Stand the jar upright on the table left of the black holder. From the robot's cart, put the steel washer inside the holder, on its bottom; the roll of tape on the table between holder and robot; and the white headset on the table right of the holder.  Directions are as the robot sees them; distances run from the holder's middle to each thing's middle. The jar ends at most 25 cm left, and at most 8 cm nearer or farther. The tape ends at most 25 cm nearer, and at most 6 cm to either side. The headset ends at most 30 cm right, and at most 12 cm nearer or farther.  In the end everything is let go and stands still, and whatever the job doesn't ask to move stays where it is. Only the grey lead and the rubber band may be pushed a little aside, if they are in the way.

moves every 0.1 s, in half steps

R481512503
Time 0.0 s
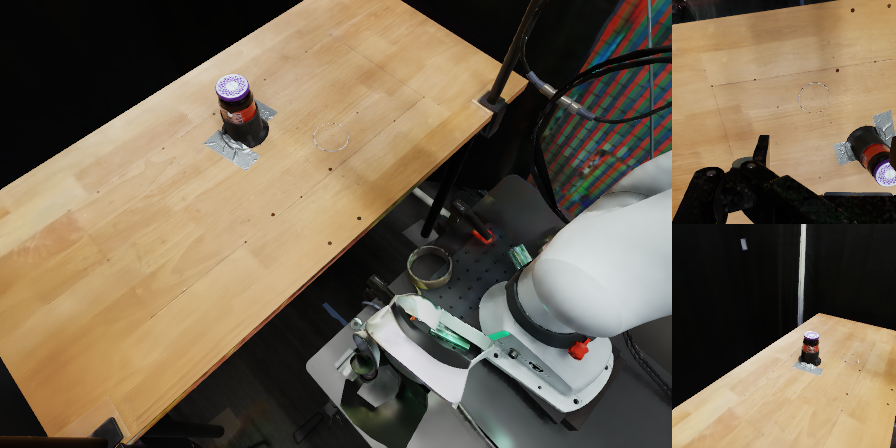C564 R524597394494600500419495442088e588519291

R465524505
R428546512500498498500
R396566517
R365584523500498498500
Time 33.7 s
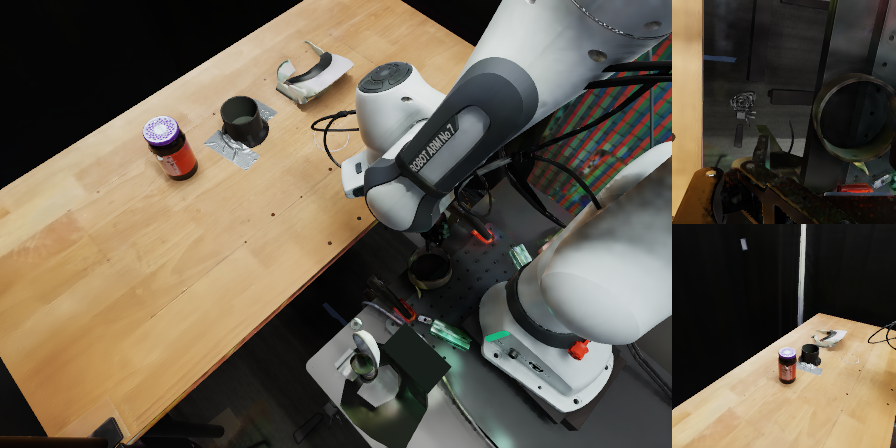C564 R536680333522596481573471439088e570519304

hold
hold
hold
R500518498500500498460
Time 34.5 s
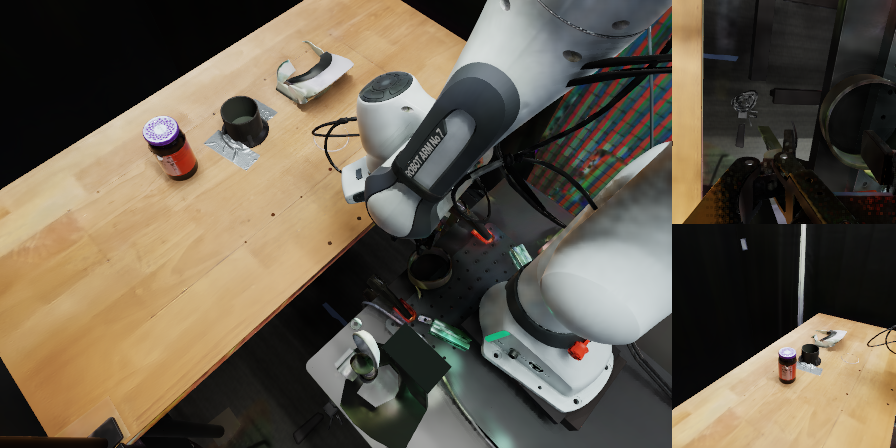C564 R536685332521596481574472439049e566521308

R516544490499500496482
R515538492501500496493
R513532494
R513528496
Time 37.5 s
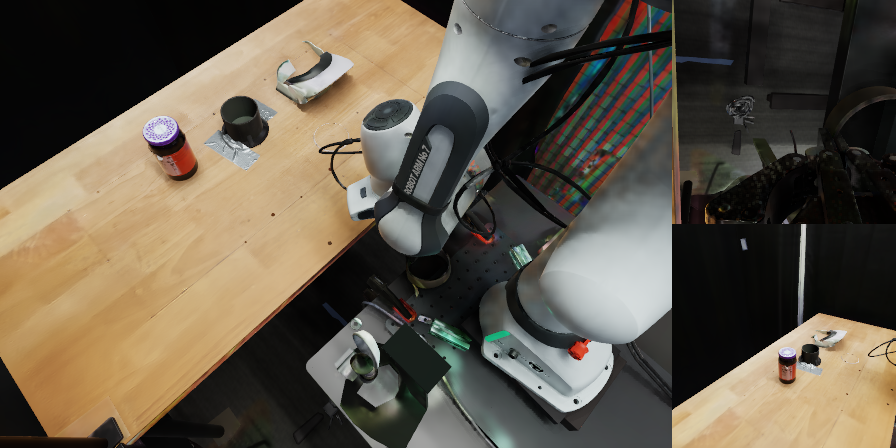C564 R539695331523596481573471438003e556525319

hold
hold
hold
hold
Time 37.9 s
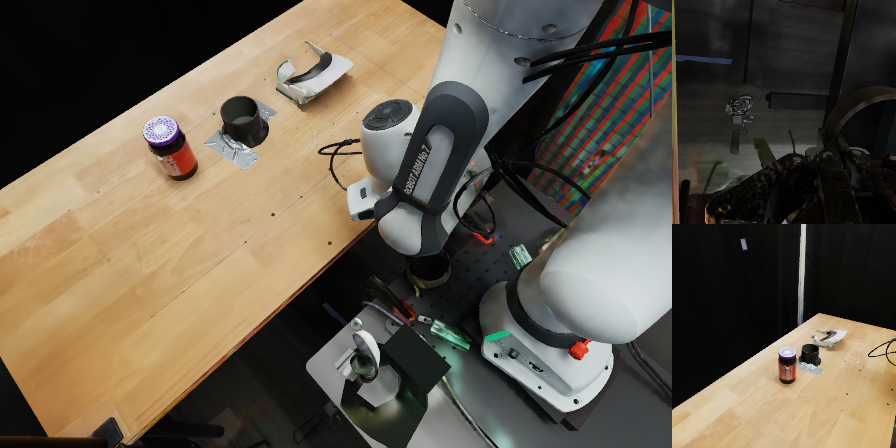C564 R539695331523595481573470439003e556525319

hold
R498478500
R498458500
R495422503
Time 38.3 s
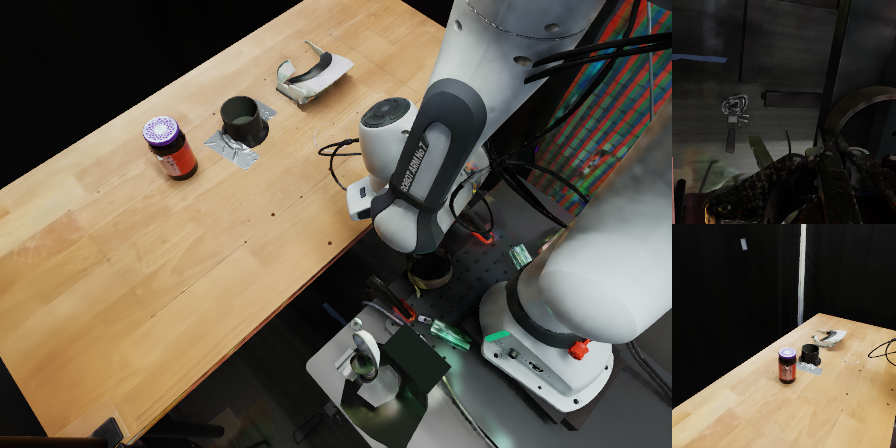C564 R539693330524595479573468439003e558524317

R493390509
R470380526509500507497
R450380541513498510497
R416402561516498512497
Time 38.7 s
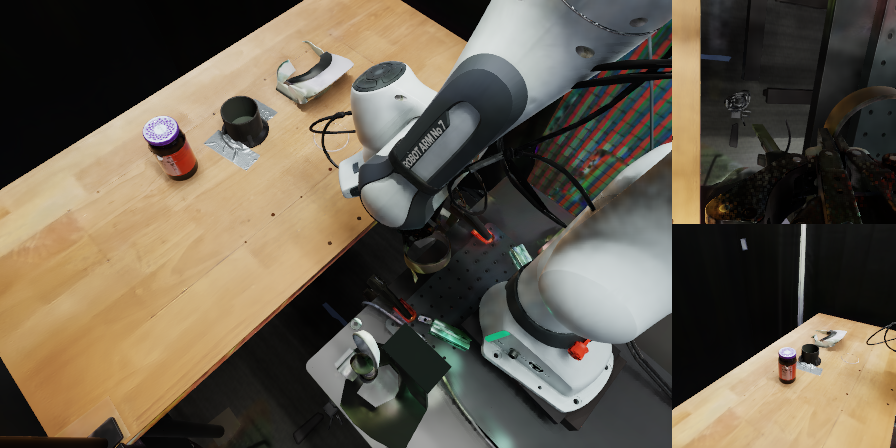C564 R534679334523595481573470439003e569520304

R390424575516500512497
R370448586516500512497
R361468593515502510497
R358486599515504508497
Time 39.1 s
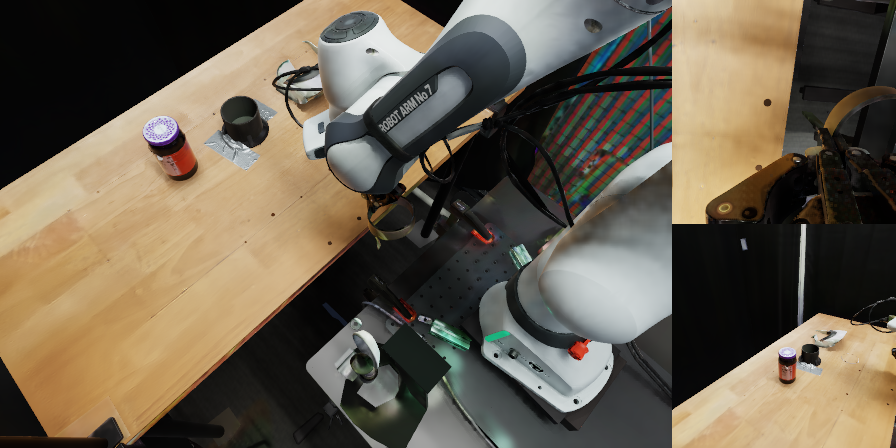C564 R516669346514598488576481438003e570519303

R358498605513504506497
R355512608513504506497
R352520614515504506497
R352526618515504506497
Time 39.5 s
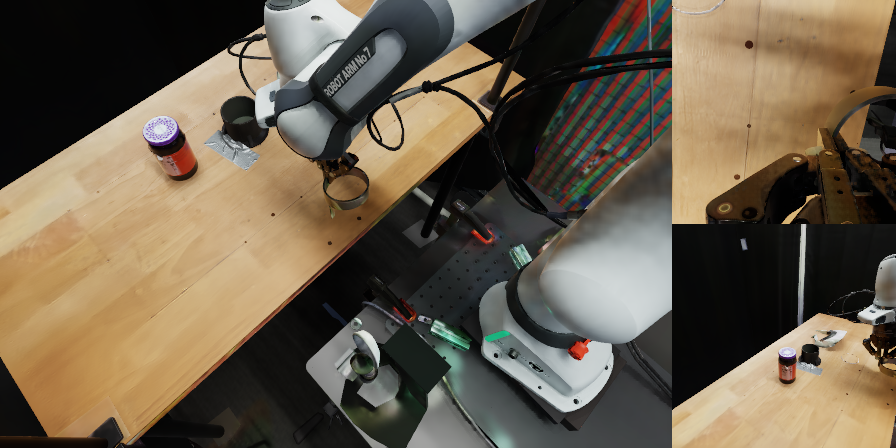C564 R497667361510599494577488438003e561523313

R351530620517504509497
R360536615515506508497
R369540608515506508497
R392550590515504506497
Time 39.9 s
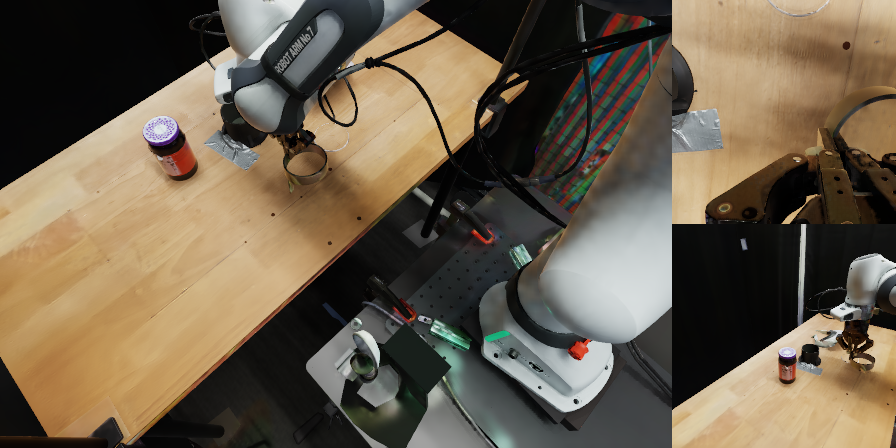C564 R478670375506600498577494437003e550529325

R411556574515504506497
R438568550514504504497
R457576530510504503497
R473572516508504501497
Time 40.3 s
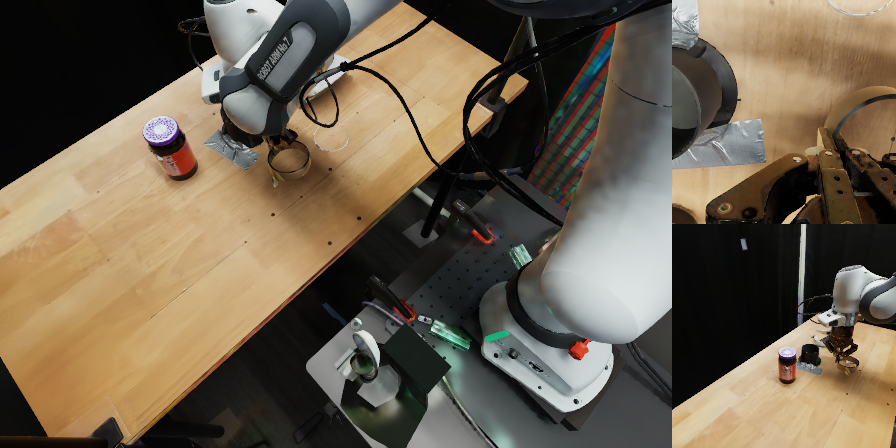C564 R471679382504600501577497436003e543536332

R480566511508504501497
R482552512510502501497
R482542510510502501497
R484534510510502501497
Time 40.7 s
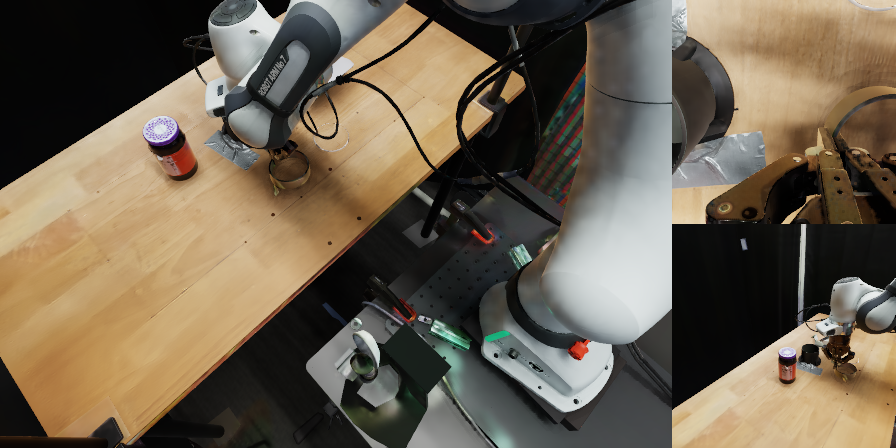C564 R471686382505600500577497436003e539540335

R485528508510504501497
R487520508510504503497
R487512508510502503497
R487508508510502501497
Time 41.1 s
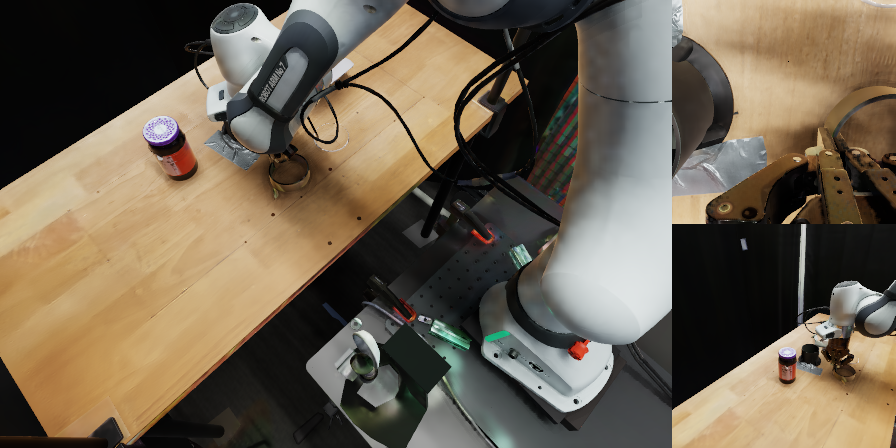C564 R470689382504600501577497436003e538542336

R489504506508502501497
R489504506508502501497
R489504506508502501497
R489506505508502501497
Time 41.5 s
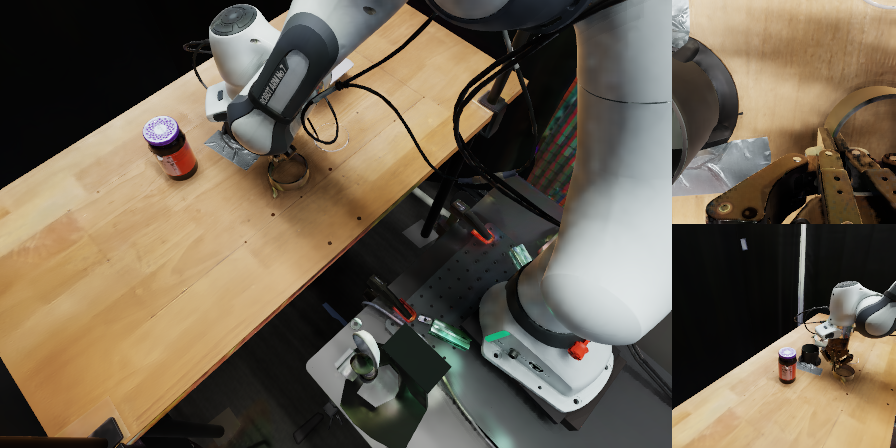C564 R469689383504600503577499436003e537542336

R494504501
R496504501
hold
hold
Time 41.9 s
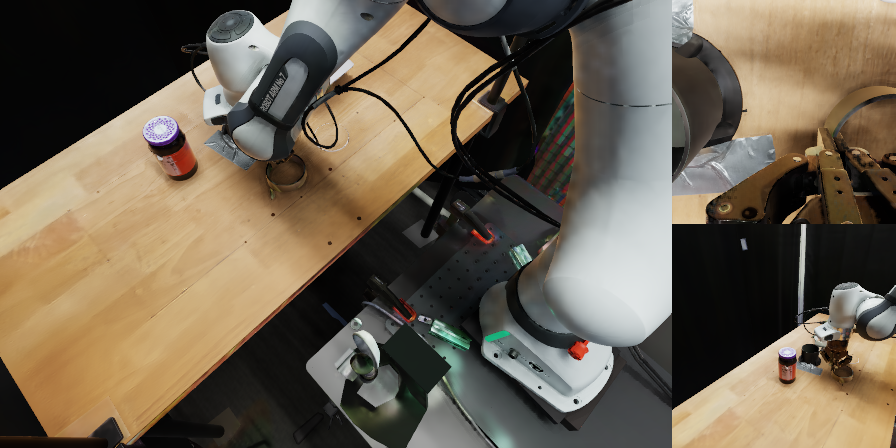C564 R469690383504600505576500436003e536542335

hold
hold
hold
hold
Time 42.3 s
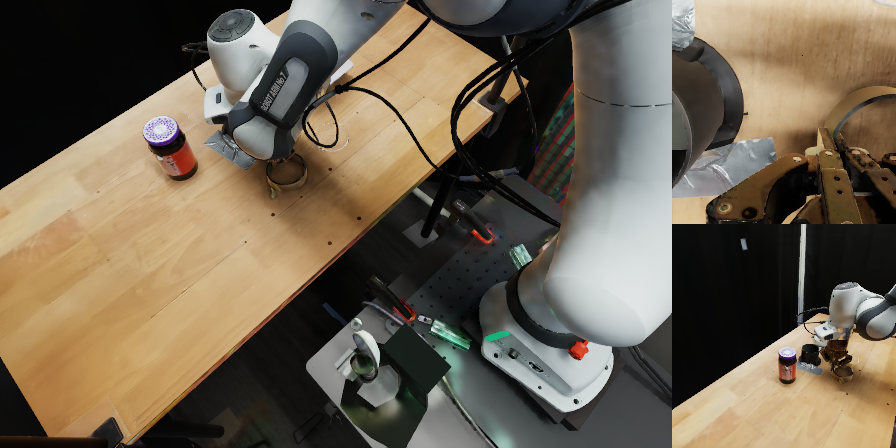C564 R469690383504600505576500435003e536542336

R500498498498500500527
R500498498498500500527
R500498498498500500525
R500498498498500500515
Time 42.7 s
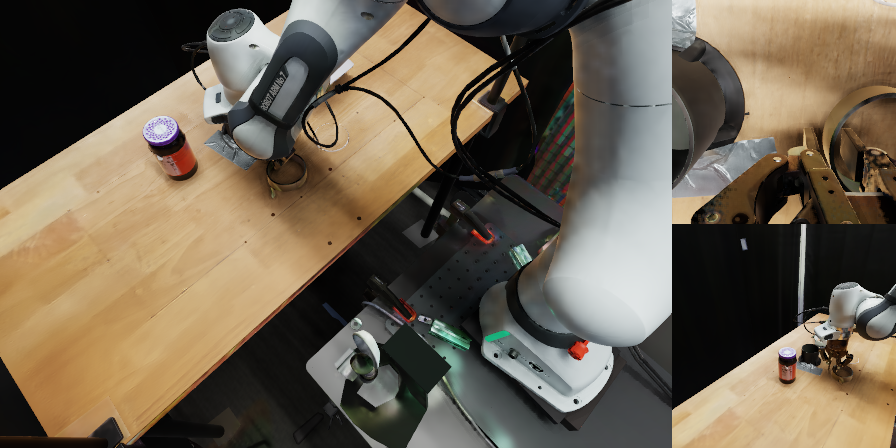C564 R469689384504600505576500435027e536542335

R503478496498500500505
R503458496
R505426493
R510400485
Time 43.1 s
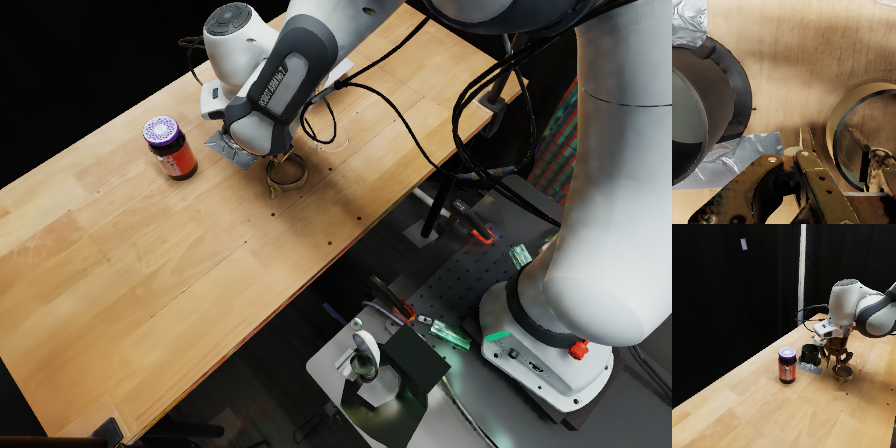C564 R467686384503600506576501435030e538541334

R523400455494490501500
R535412424490480503500
R558450379483468504500
R575480347481460503500
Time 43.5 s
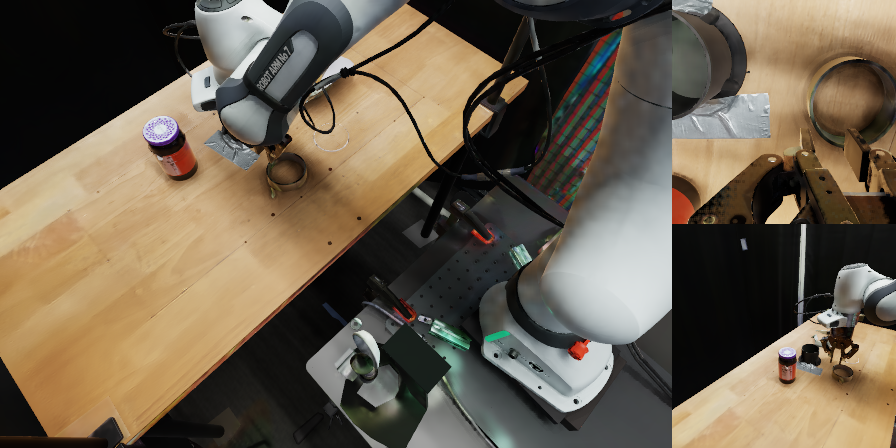C564 R468675375501600502582500443030e544534329

R586504326481456503500
R586514322481454507500
R586516324482454510500
R587516331484454510500
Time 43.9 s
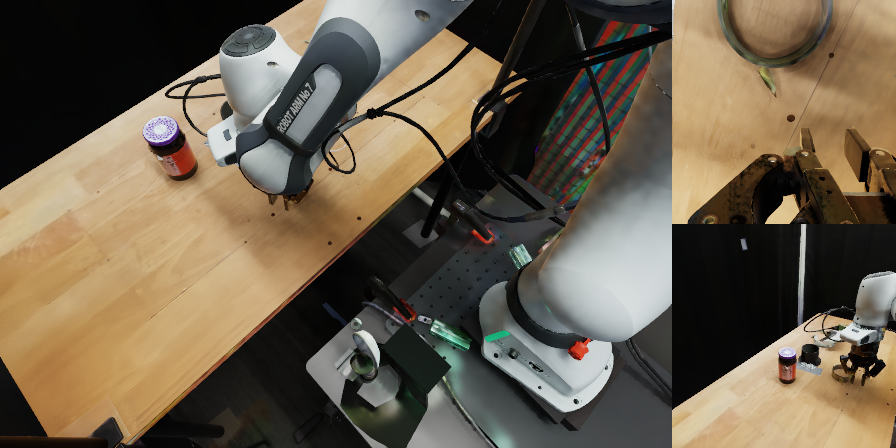C564 R477679349500600491593496463030e549529322

R588516339486456510500
R589518345489458508500
R586518365491460509500
R583518385493462509500
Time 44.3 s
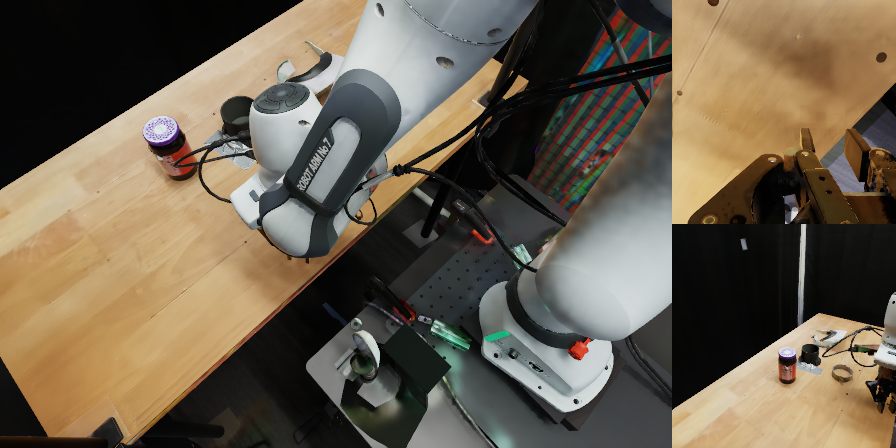C564 R485683326499598483598497480030e551526317

R582520409499474508500
R580522425503484505500
R580524437508492503500
R579524441508496501500
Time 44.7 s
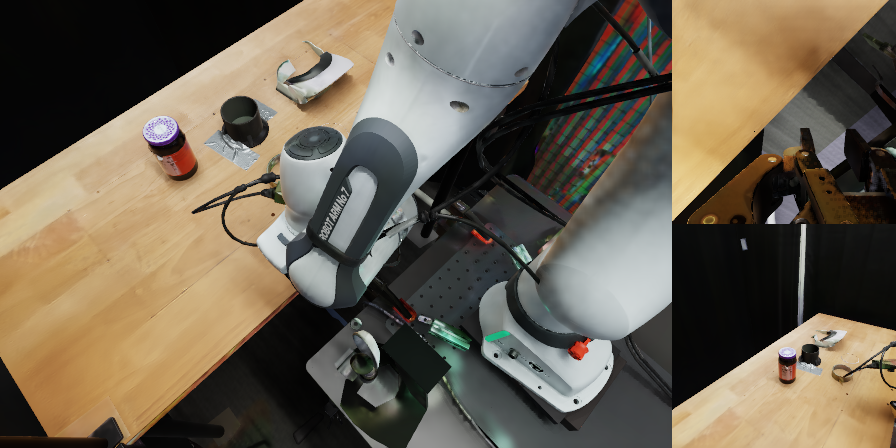C564 R495688310499598480600499490030e550526313

R570522451508496501500
R561520458508496501500
R551516467506498501500
R547514470506500501500
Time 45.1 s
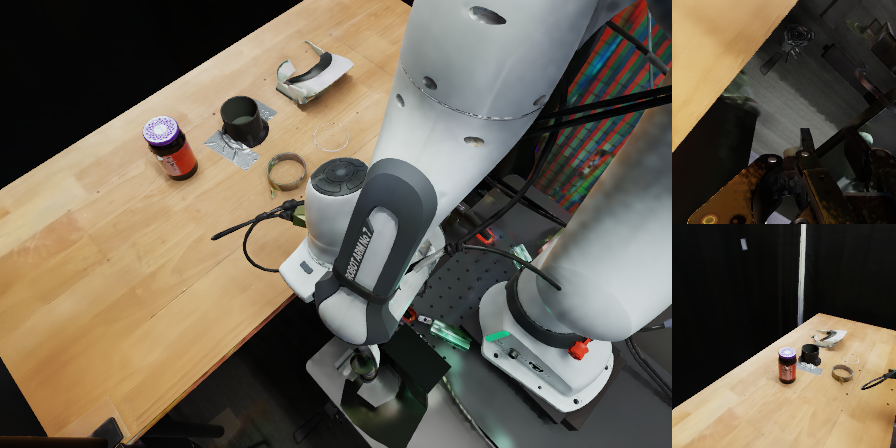C564 R502691303499598483600499492030e550526311

R544514474
R544514474506500501500
R544512476506500501500
R542512476506502501500
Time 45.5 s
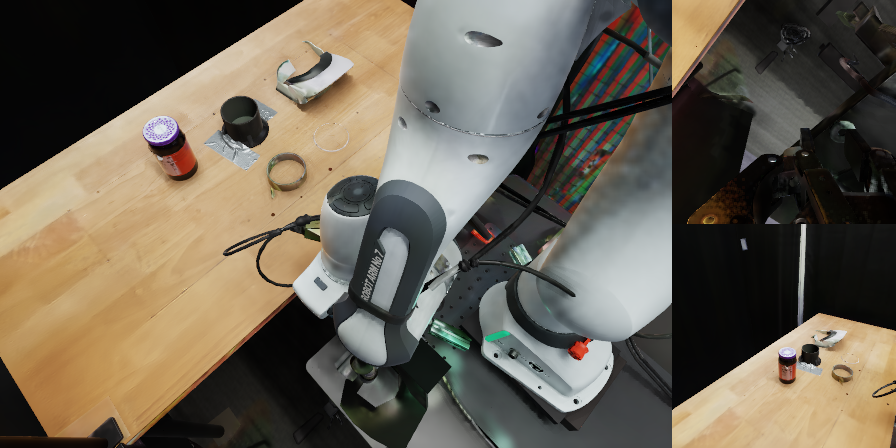C564 R507693299499599484600500493030e548527312

R533508484506502501500
R523504493
R516502498
R514500502
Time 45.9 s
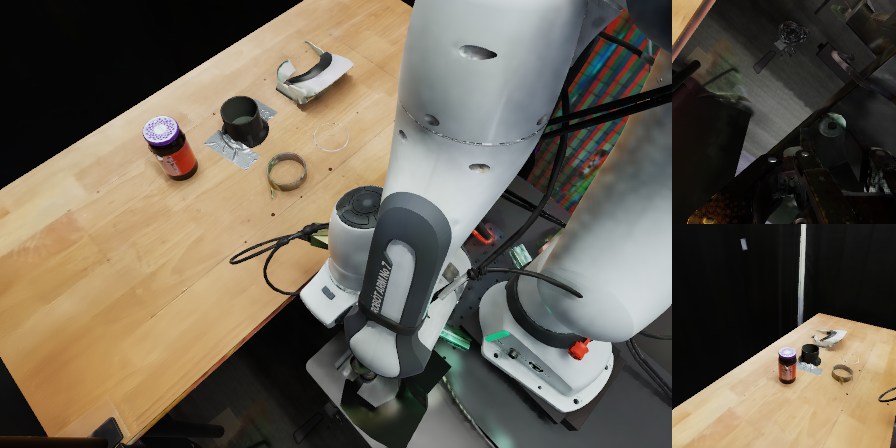C564 R509694297499599484600500493030e546527313

R514498504
R514498504
R512498504
R508498503
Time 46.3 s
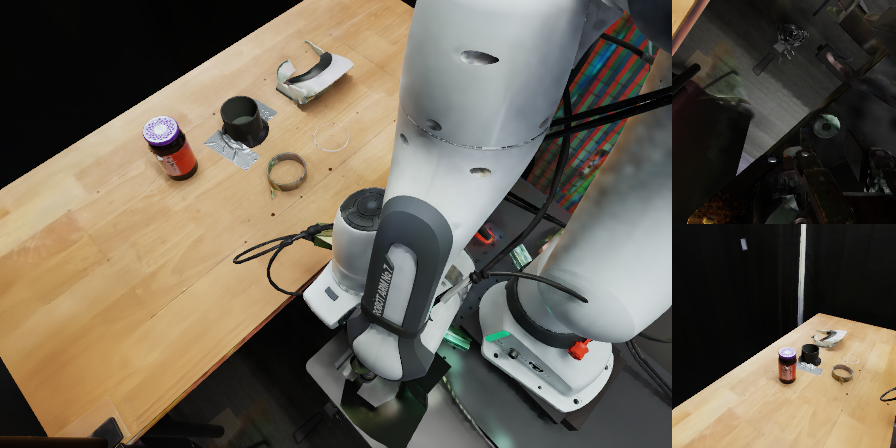C564 R510694297499599485600500492030e546527312

R504498503
R501498504
R499498504
R499498504
R499498504
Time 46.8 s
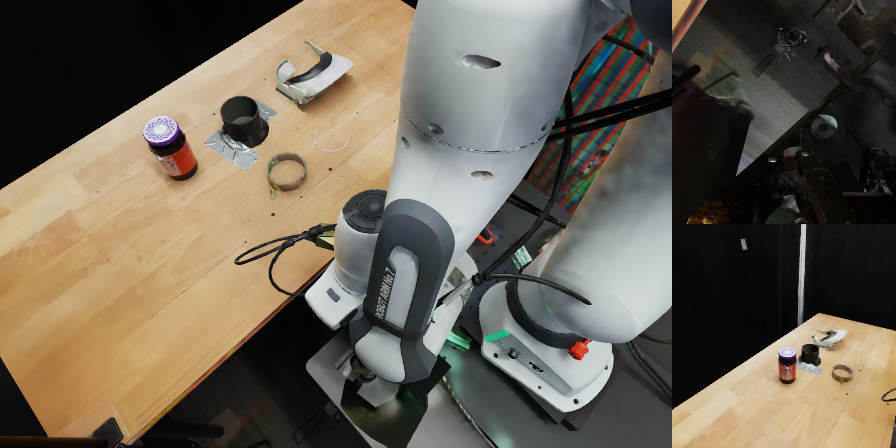C564 R511694297498599486600500492030e546527312

hold
hold
hold
hold
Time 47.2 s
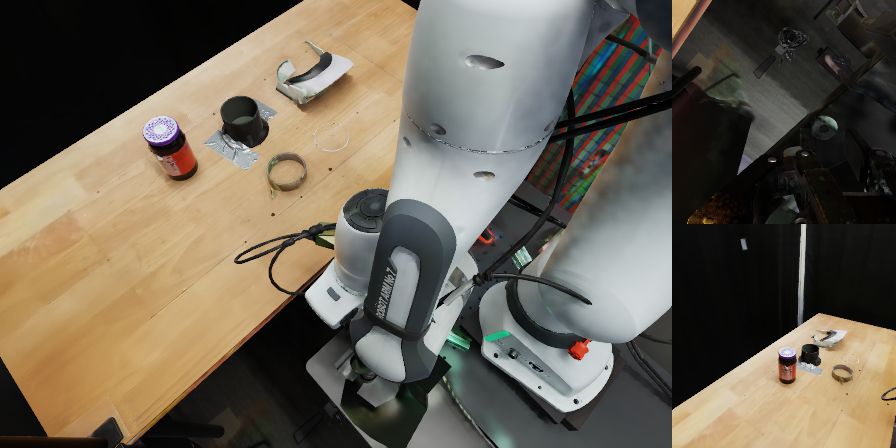C564 R511693297498599487600501492030e546527311

hold
R500504498
R498508498
R496512497
R495516495
R493514495
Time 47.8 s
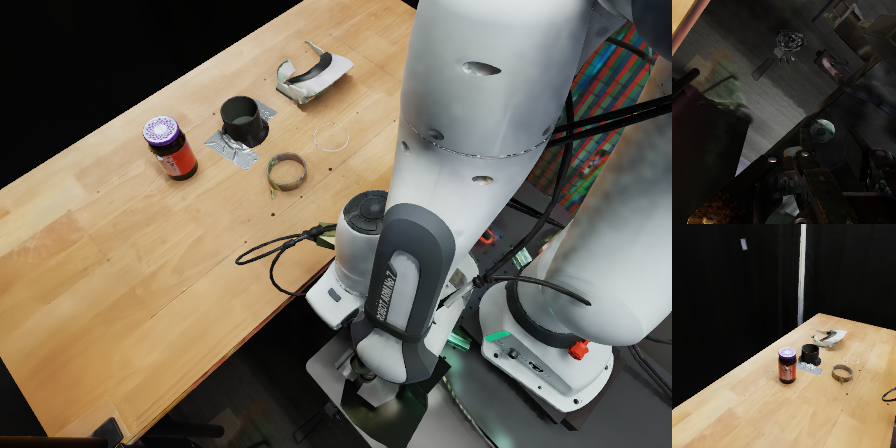C564 R511694298499599487600500492030e546527311

R491514493
R491514493
R491514493
R491514493
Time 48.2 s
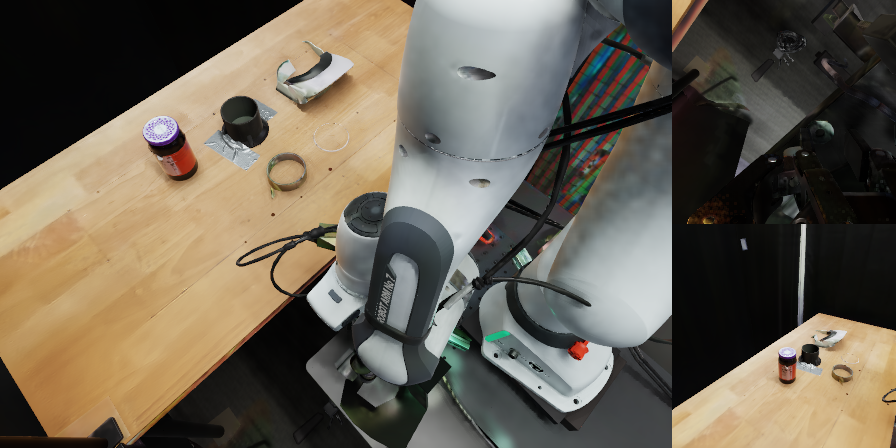C564 R512694298499599488600500492030e545528311

R489514492
R489514492
R489512492
R489512492
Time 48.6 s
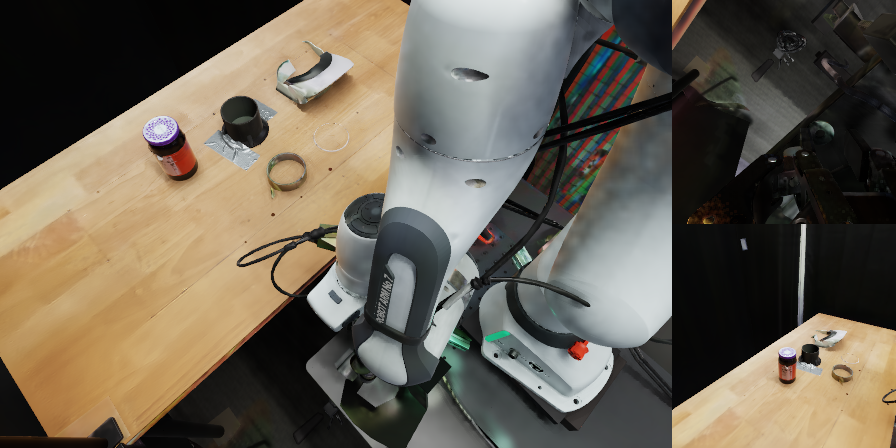C564 R511695297499599488600500492030e544528311

R489512494
R493512495
R494508497
R500500500500500500500
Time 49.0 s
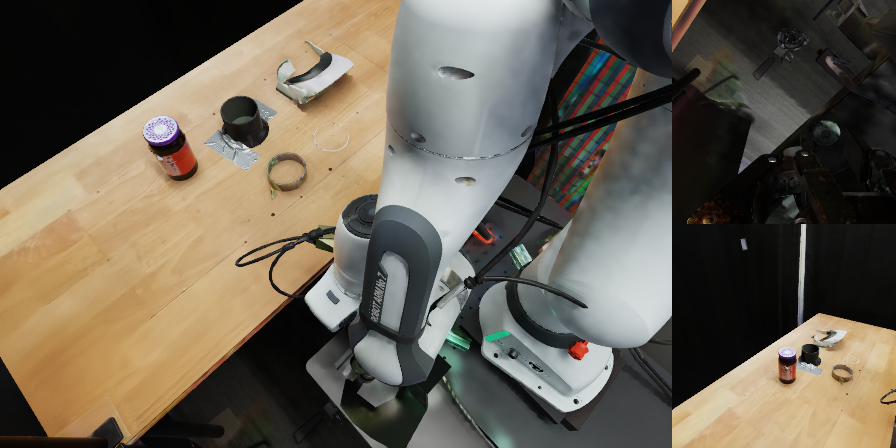C564 R511696297498599487600500491030e543529313

hold
R500498500
R502496500
R502494500
R502492500
R502490500
R502490500
R504490501500500500470
R504490503500500500470
R503492505500500500473
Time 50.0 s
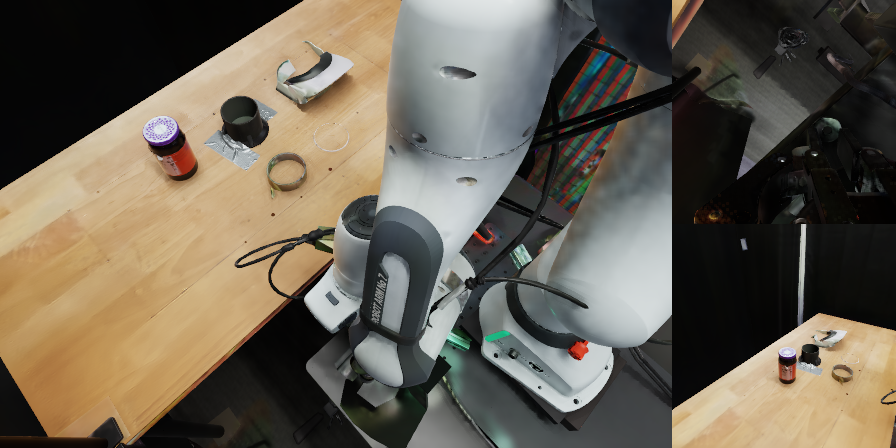C564 R510695296498599487600501491020e543529313

R505492505500500500481
R507494505502500498481
R507494505502498498481
R510496503
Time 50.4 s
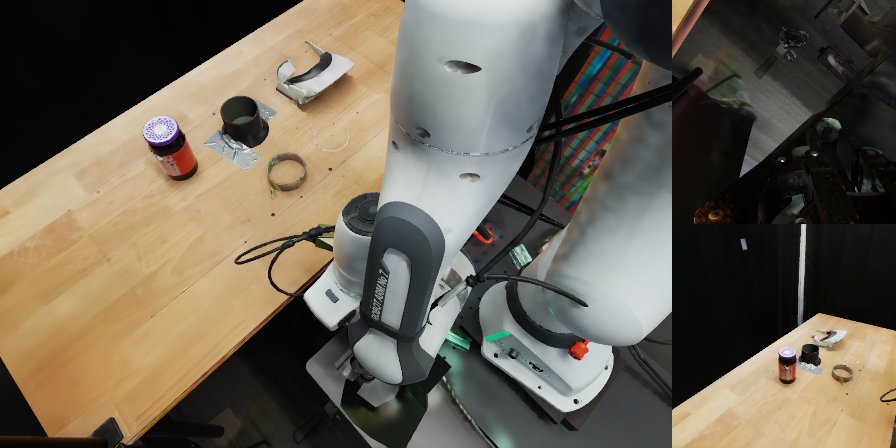C564 R510695297498599487600501491020e544528313

R508496501
R504498501
hold
hold
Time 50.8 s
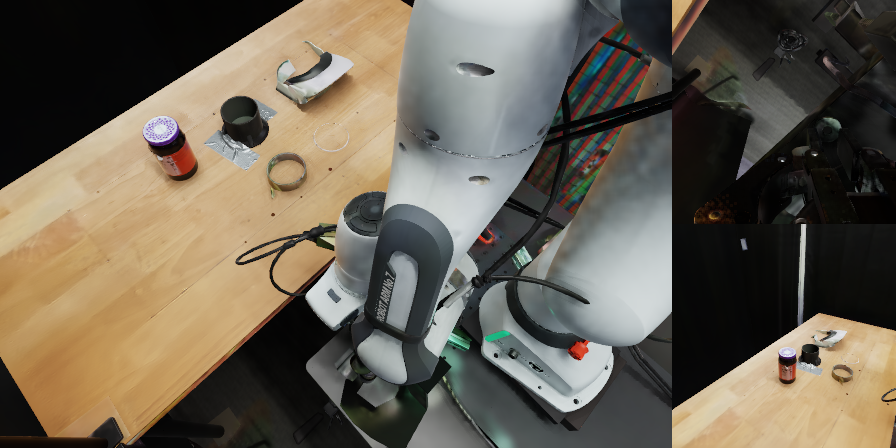C564 R511694297499599487600500491020e545528311

hold
hold
hold
hold
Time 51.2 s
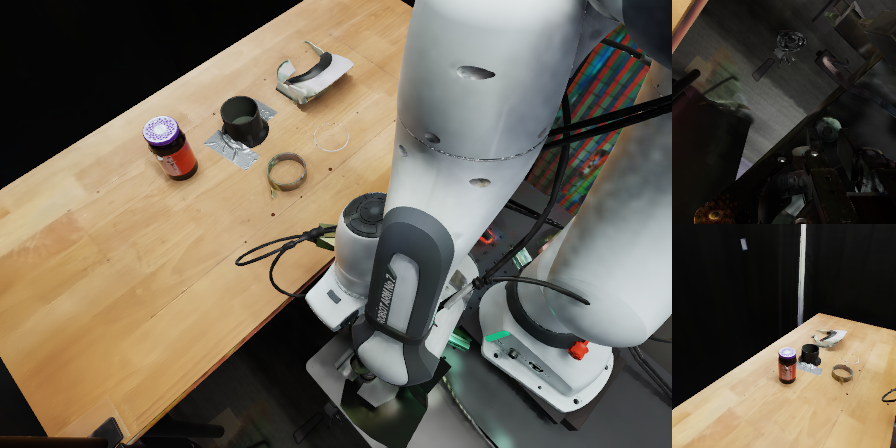C564 R511694297499599488600500491020e545528311

R489494508498500500490
R480486515496500499490
R465482529494500501490
R452478542494500501490
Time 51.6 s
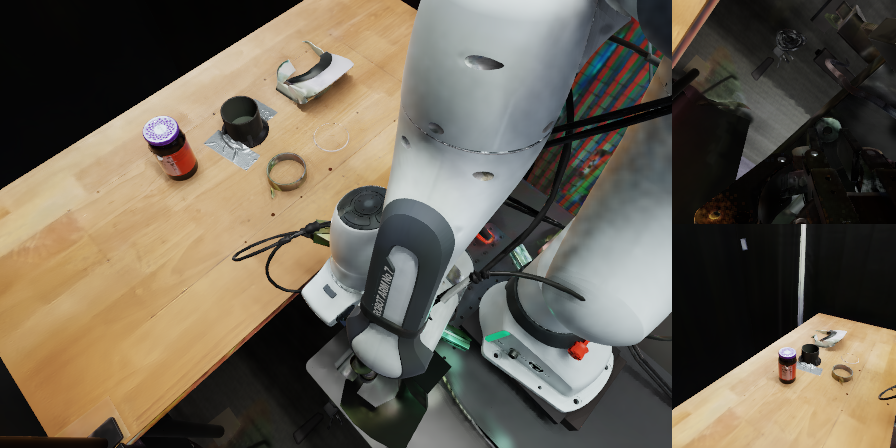C564 R509693299500599486600499491020e547527310

R446476549493500503490
R444476553493498503490
R433468569493496503490
R423462586493496503490
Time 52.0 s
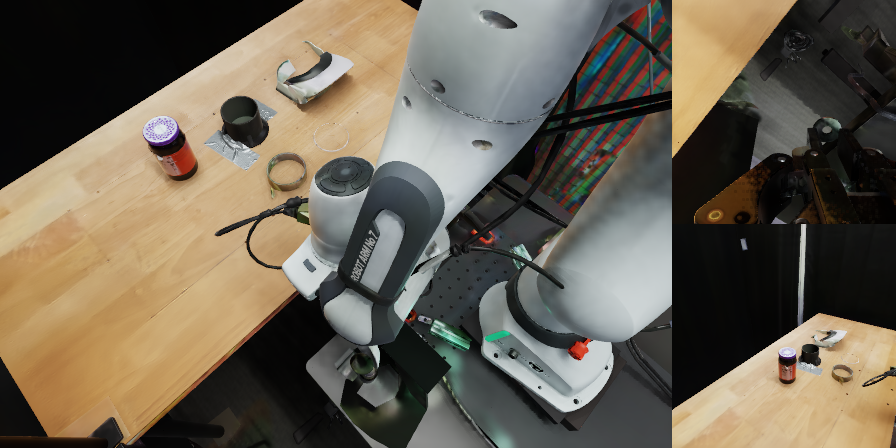C564 R502689306499599484599499490020e551525310

R411454612494496501490
R404450632496496501490
R406452646500496502490
R410456651502498502490
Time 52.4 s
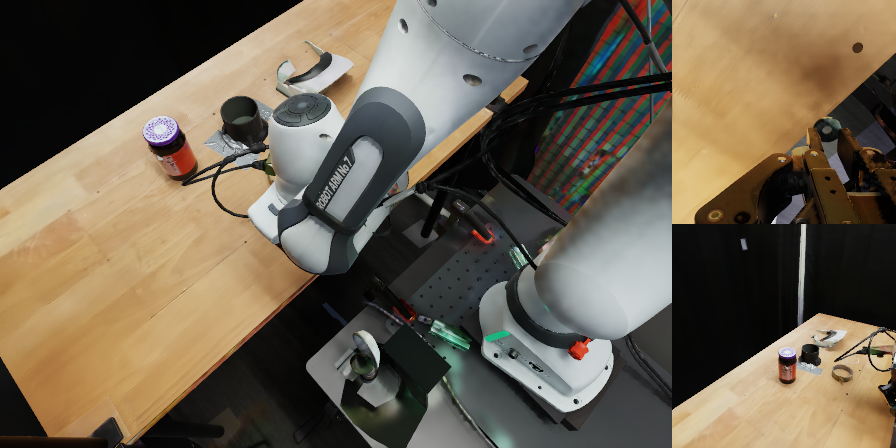C564 R489681325499599485600500492020e554524312

R416462651504500501490
R416470650
R416476650502500500490
R414484651502500500490
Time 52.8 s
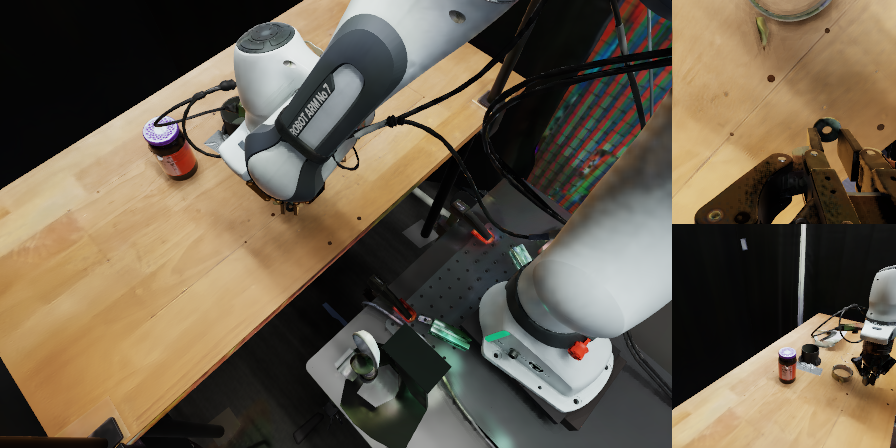C564 R479673348499600491600500492020e554525317

R413488655502502500490
R411492655502502498490
R411494657502502498490
R410496659502500500490
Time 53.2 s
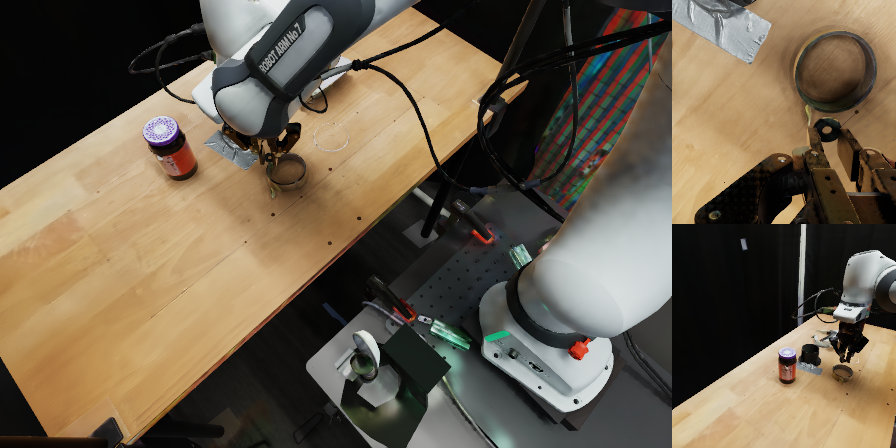C564 R469666371500600496600500492020e550530326

R410498659500500500490
R411502657500500500490
R416510646
R420520636498498500490
